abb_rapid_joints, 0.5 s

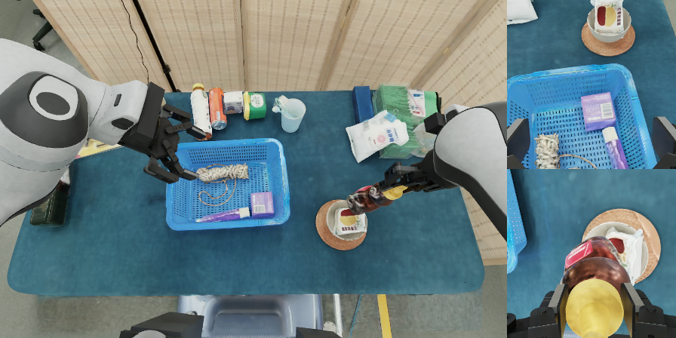R joints -6 -16 -6 -137 16 117 -65, 437 -288 294, -1 28 -96, 2 -96 -28, 37. L joints 15 -16 -10 -136 -48 109 70, 449 131 339, 2 -67 -74, -100 -3 0, 85. Camera 228 -14 834, 38 5 -92, 10 -99 -1
T_ROB_R: MoveAbsJ [-5.8,-15.7,-6.4,-136.9,15.8,116.5,-65.4], vmax, fine, tool0;
T_ROB_R: g_MoveTo 36.8;
T_ROB_L: MoveAbsJ [14.5,-16.1,-10.1,-136.1,-48.2,108.8,69.7], vmax, fine, tool0;
T_ROB_L: g_MoveTo 85.0;

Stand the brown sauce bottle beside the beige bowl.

T_ROB_R: MoveAbsJ [-8.9,-12.6,-7.6,-139.5,7.1,124.6,-66.5], vmax, fine, tool0;
T_ROB_R: g_MoveTo 0.0;
T_ROB_L: g_MoveTo 84.9;
